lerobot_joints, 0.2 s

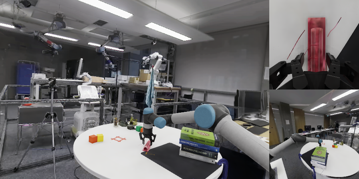R joints -186 -23 42 -118 -101 52, 901 -7 27, 13 -21 -97, -85 -52 0, 49. Camera 74 917 530, 74 -67 -6, -66 -75 7
{"j1.pos": -185.9, "j2.pos": -23.2, "j3.pos": 42.1, "j4.pos": -117.7, "j5.pos": -101.1, "j6.pos": 51.7, "grip.pos": 58}

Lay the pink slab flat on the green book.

{"j1.pos": -186.0, "j2.pos": -23.5, "j3.pos": 42.5, "j4.pos": -117.8, "j5.pos": -101.0, "j6.pos": 51.7, "grip.pos": 58}
